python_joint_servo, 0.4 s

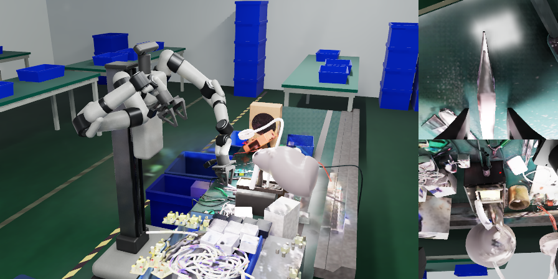R joints 52 81 116 -136 25 -67 -92, 279 -250 336, 58 3 -82, 0 100 4, 90. L joints -58 3 -80 -69 -65 -33 -50, 441 -102 16, 25 -8 -97, 31 95 0, 26. Camera 929 -1646 814, -33 88 -34, 94 35 0
right.servo_j([0.903, 1.422, 2.031, -2.366, 0.437, -1.163, -1.600])
right.gripper.move(0.090)
left.servo_j([-1.008, 0.046, -1.396, -1.203, -1.132, -0.583, -0.878])
left.gripper.move(0.026)

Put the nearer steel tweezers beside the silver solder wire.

right.gripper.move(0.089)
left.servo_j([-1.005, 0.044, -1.396, -1.201, -1.133, -0.583, -0.877])
left.gripper.move(0.020)
